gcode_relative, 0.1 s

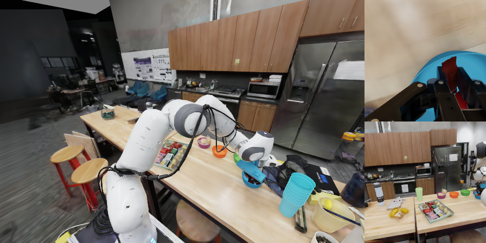R 509 -390 25, 1 0 -100, 44 90 0, 20. Camera -127 -335 701, 75 49 -44, 52 -85 -5

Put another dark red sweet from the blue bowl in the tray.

G91 G1 X0.1 Y0.2 Z5.9 A0.0 B0.0 C0.0 S0.0
